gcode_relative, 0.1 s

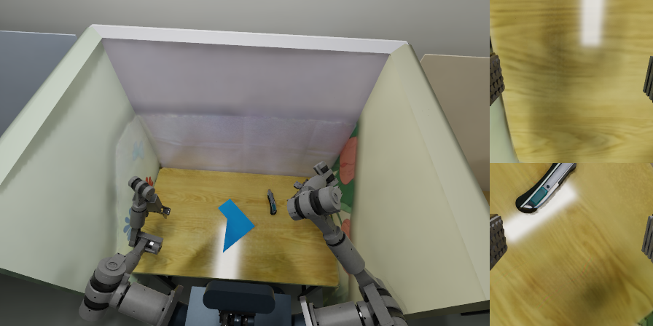R 513 -210 193, 31 25 -92, 80 -58 11, 81. L 381 435 126, 1 1 -100, 0 -100 -1, 81. Camera -82 -10 1306, 56 4 -83, 8 -100 1

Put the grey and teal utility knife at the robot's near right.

T1 G91 G1 X7.9 Y14.0 Z-7.8 A2.5 B-0.7 C-5.4 S80.6
